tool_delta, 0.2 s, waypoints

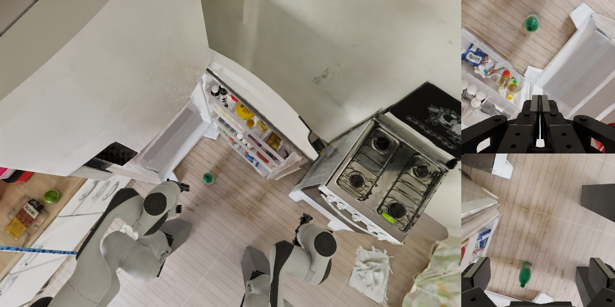R 281 1160 -110, 0 100 3, -36 3 -93, 85. L -226 1149 78, 1 97 25, -100 0 3, 1. Camera 1475, 0 98 18, 100 0 0

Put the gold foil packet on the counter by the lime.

L466447503502497502499
